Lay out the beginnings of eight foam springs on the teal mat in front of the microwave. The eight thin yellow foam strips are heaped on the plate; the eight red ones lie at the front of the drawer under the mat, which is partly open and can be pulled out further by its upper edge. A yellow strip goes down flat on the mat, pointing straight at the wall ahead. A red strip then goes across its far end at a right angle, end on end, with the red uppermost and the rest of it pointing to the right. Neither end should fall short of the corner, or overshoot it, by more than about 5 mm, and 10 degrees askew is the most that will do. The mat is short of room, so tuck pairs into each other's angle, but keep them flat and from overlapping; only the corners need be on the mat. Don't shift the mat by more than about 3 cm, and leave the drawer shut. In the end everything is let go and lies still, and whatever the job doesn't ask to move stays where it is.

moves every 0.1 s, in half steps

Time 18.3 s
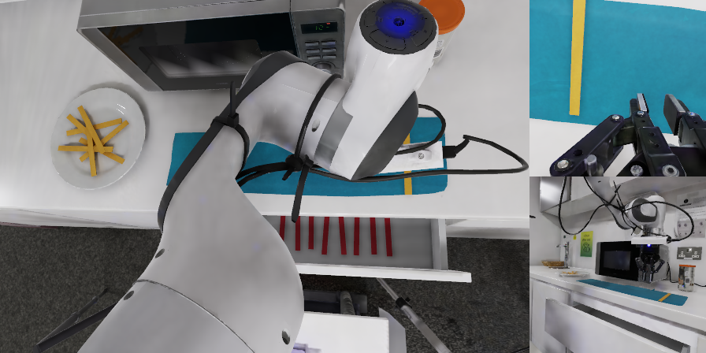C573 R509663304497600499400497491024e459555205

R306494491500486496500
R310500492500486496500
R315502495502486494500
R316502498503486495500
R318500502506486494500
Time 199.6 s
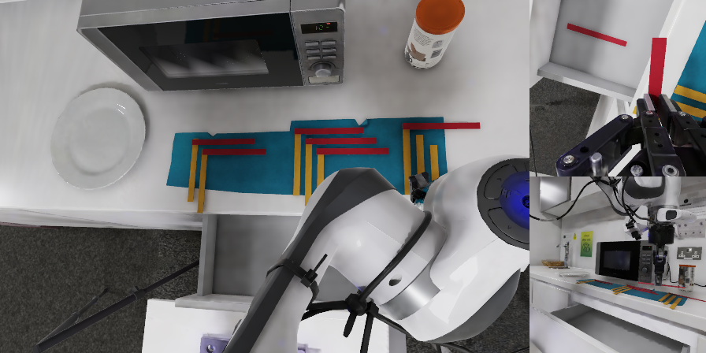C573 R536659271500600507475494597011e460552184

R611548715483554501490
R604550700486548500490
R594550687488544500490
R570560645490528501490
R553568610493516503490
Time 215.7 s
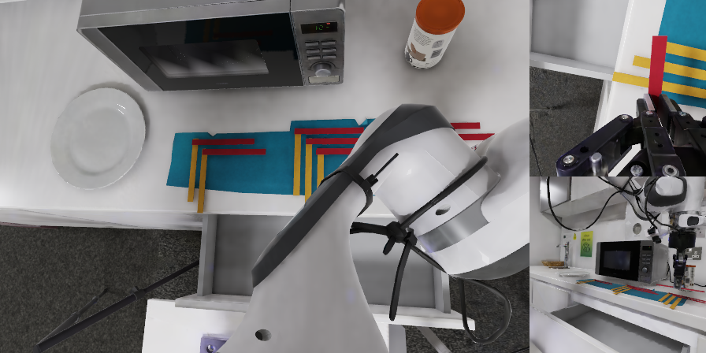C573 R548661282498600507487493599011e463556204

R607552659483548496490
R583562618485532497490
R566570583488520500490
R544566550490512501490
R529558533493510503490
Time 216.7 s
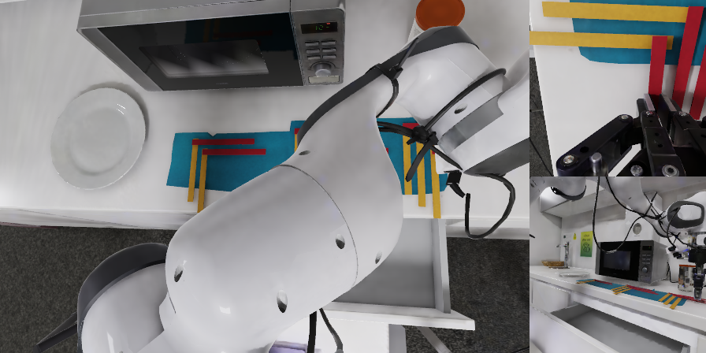C573 R561671300501600501502499600011e468570231

R502520516498506503490
R504518512496504502490
R505516510
R506510506
R502502504
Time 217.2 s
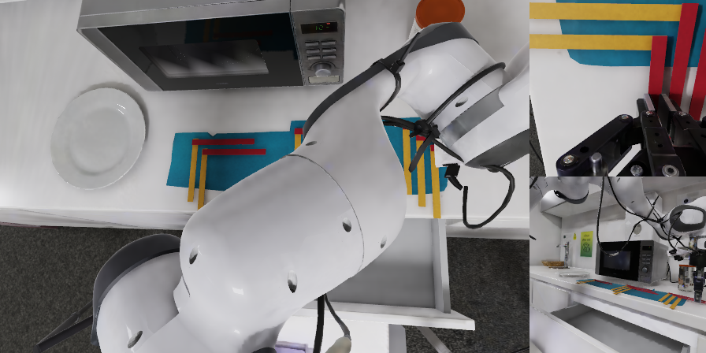C573 R561674301500600499504501600011e469573233

hold
R498494499
R497494498
R498496496
R498498496
R496498495
R495498497
R495498497
R495498497
R495498497
R495498497
R495498497
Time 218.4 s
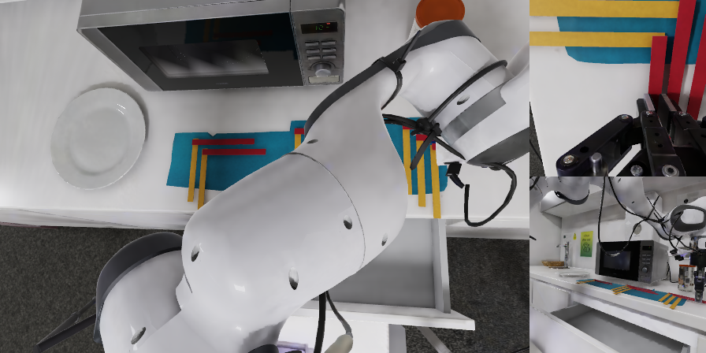C573 R562674302500600499504501600011e469573233

R495498497
R497500498
hold
hold
hold
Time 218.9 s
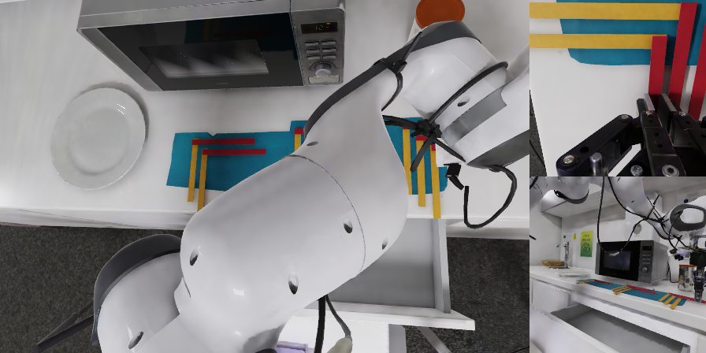C573 R561674301500600500505500600011e469572233

hold
hold
hold
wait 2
R503500499500500500515
R503500499500500500515
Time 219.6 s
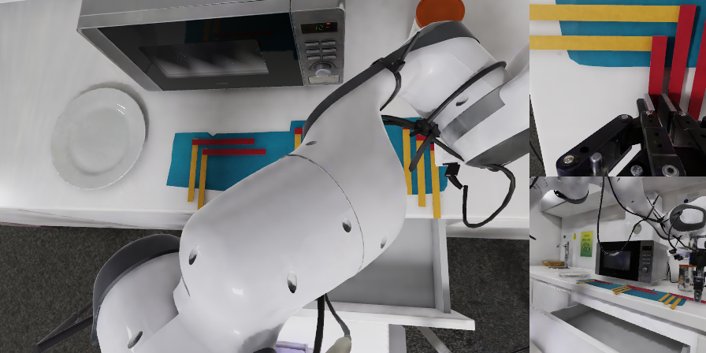C573 R561674301500600500504500600015e469572233

R503500499500500500514
R503500499500500500507
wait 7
R497486493500496500500
R494474487500492500500
R474464445500472500500
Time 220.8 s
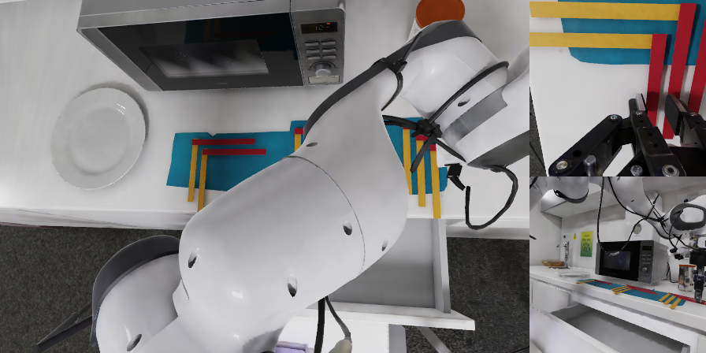C573 R561672301500600500502500600026e469571231

R454460401500452500500
R428464356500428500500
R411468331502412501500
R397482317504406500500
R389494314506406502500
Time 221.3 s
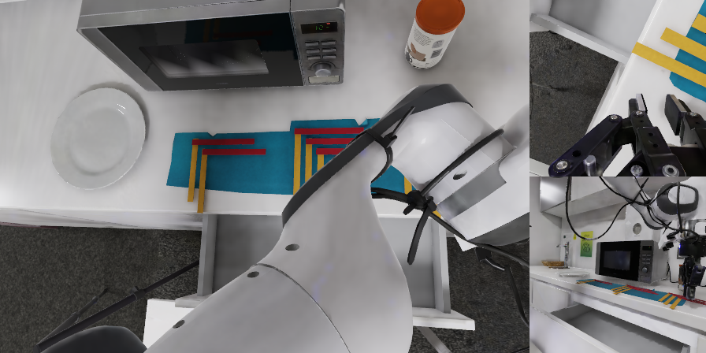C573 R554667274500600495458504591026e464558210

R387508318509408501500
R386516322511406502500
R389520329512406503500
R397520331515404503500
R402520335516408501500
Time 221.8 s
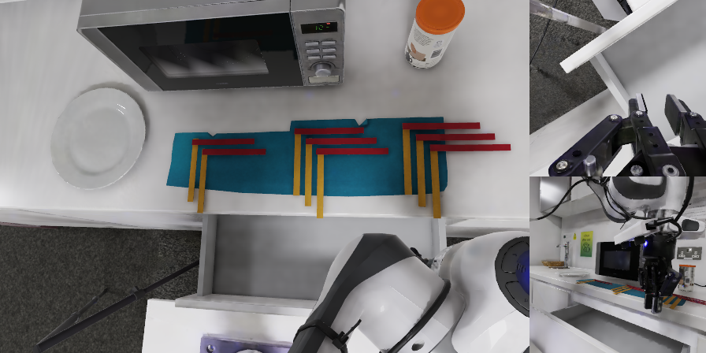C573 R539670242499600493419503558026e460552175

R405520337516410501500e409556268
R415532359514416500500e407564304
R423542379513420499500
R447566428511444498500
R467588467508468498500
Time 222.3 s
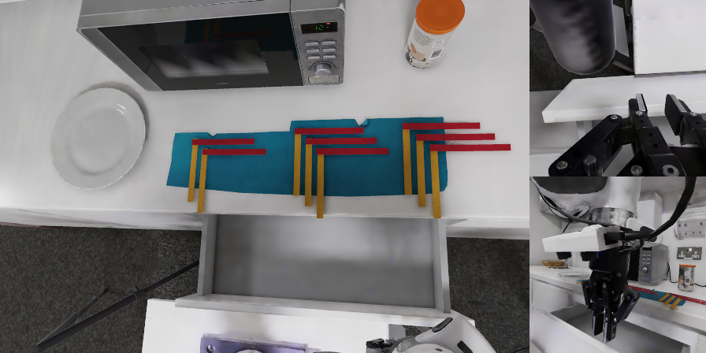C573 R524679213498600498401499510026e447560144

R488596504507484497500
R503596521502492497500
R513574528498494496500
R522552529496496495500
R525530528497498493500
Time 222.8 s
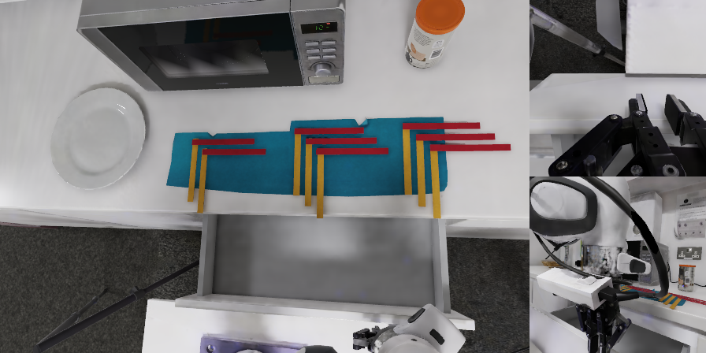C573 R520692217498600502400498504026e454557149

R527516532
R526508555509504497500
R527504579517504496500
R527504613528504494500
R529502633533502493500
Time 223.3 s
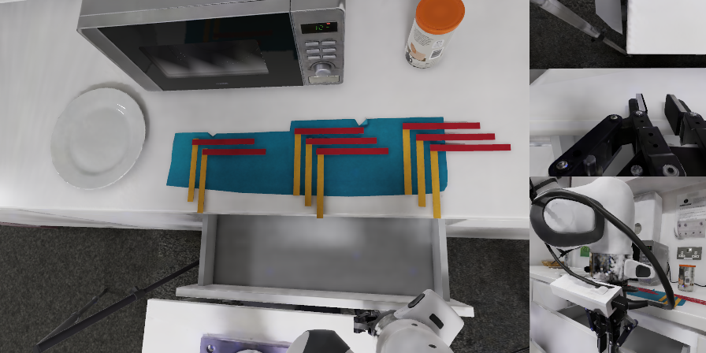C573 R521694226498600509400497504026e460556155

R528502642536502492500
R529502640533500493500
R528502637531500492500
R530502634531500492500
R530500631531502492500e585518553
